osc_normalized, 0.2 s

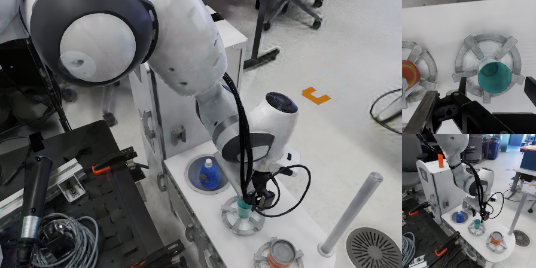R 609 0 111, -11 0 -99, 0 100 0, 74. Camera 300 -343 868, 29 60 -74, 90 -43 0

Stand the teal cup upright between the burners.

[0.003, 0.012, -0.128, 0.000, 0.000, 0.000, -0.67]
